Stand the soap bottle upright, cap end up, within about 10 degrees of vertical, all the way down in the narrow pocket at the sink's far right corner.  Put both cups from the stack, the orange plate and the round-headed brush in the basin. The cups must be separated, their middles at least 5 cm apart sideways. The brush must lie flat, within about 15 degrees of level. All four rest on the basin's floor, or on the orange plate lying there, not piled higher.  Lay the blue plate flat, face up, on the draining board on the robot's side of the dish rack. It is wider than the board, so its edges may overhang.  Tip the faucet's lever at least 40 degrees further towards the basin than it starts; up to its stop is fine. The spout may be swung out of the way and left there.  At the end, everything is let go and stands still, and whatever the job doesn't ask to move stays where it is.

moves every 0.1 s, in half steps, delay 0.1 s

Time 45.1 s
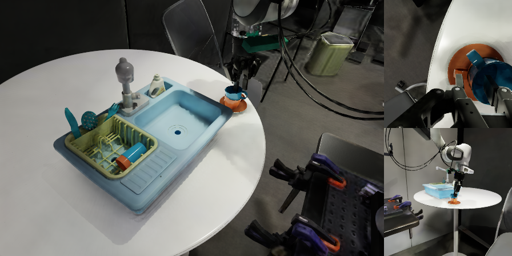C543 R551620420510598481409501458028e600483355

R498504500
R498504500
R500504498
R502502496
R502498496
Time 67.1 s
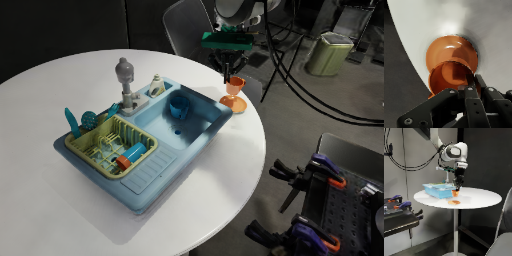C543 R538607421514599496403514520004e592480345

R497422462502442500496
R494438450502440498496
R489454435502440498496
R482464425502440498496
R477472418504440498496
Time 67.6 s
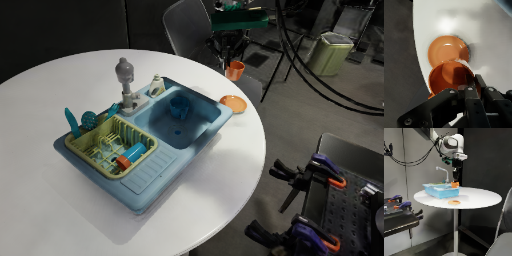C543 R534597414514599499402513488004e596473338

R475476414504440500496
R471480412506440500496
R469484414506440502496
R467492418508440503496
R465496421508440503496
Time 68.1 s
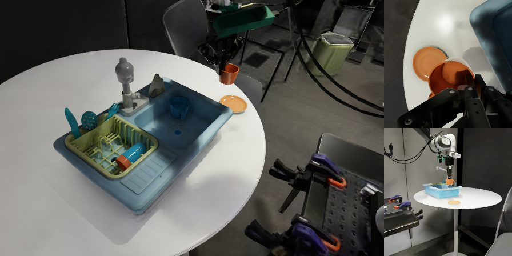C543 R527594398514599503412514454004e597469330

R466504423506440505496
R466506423506440505496
R464512423506440505496
R464514423508440505496
R464524423508440505496
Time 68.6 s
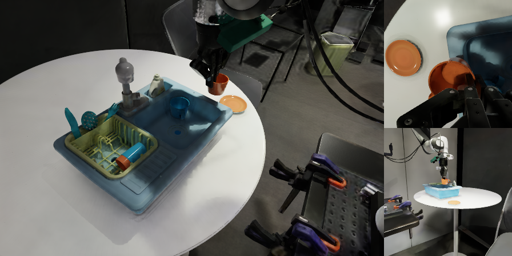C543 R519595382511599507434513426004e598467325

R464530425506442505496
R473548438506450505496
R478562454506460505496
R488572475504472506496
R493576489502484506496
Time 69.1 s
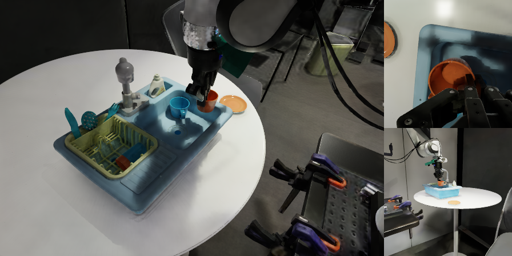C543 R515603370508599511457514411004e596467323

R494572498502490506496
R492562505502494506496
R491548507504496506496
R488540505504498506496
R486532503505500508496
